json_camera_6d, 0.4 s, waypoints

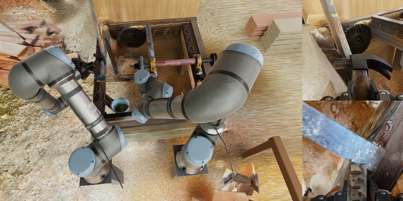R -1 46 1106, 14 53 84, 59 64 -50, 35. L -403 -256 1245, 40 -53 75, 89 40 -19, 29. Camera 1011, -2 -47 -88
{"right": {"position": [-0.001, 0.046, 1.106], "rotation": [0.798, -0.562, 0.218, 0.586, 0.638, -0.499], "gripper": 0.035}, "left": {"position": [-0.403, -0.256, 1.245], "rotation": [0.203, -0.748, -0.632, 0.895, 0.404, -0.191], "gripper": 0.029}}

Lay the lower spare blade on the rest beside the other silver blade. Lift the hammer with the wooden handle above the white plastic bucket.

{"right": {"position": [-0.002, 0.045, 1.106], "rotation": [0.804, -0.555, 0.212, 0.577, 0.644, -0.503], "gripper": 0.021}, "left": {"position": [-0.403, -0.256, 1.246], "rotation": [0.195, -0.744, -0.639, 0.893, 0.404, -0.198], "gripper": 0.000}}
